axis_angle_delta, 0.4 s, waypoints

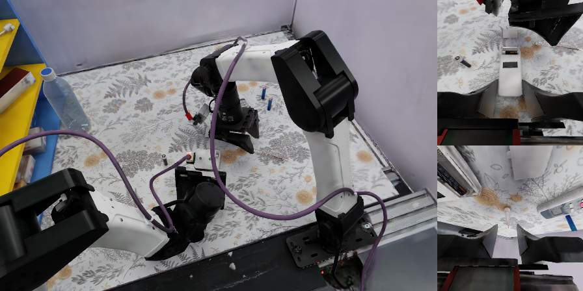R 290 -219 40, -14 -18 -97, 79 -61 0, 47. L 223 -74 22, 84 -39 -37, -42 -91 1, 55. Camera -137 3 702, 55 -17 -82, -31 -95 0

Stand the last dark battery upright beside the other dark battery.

right position: 1.9 13.0 2.1; rotation: 0.24 -0.17 0.96 17.8; gripper: 1.9
left position: 0.0 0.0 0.0; rotation: -0.99 -0.05 -0.10 0.1; gripper: 4.0
